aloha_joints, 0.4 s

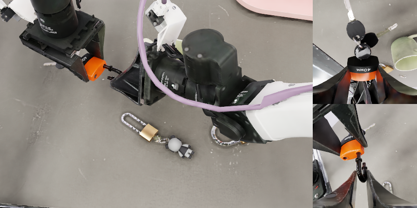R joints 52 95 43 38 -11 27, 243 89 152, 42 87 -24, 71 -49 -50, 17. L joints -25 96 84 -78 0 -90, 261 148 160, -1 0 -100, 91 -42 -1, 43. Camera -114 -10 728, 48 5 -88, 8 -100 -1
[-0.432, 1.681, 1.471, -1.359, -0.001, -1.569, 0.47, 0.916, 1.652, 0.744, 0.662, -0.193, 0.478, 0.19]

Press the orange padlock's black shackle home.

[-0.432, 1.681, 1.471, -1.359, 0.001, -1.569, 0.00, 0.854, 1.682, 0.708, 0.756, -0.282, 1.217, 0.18]
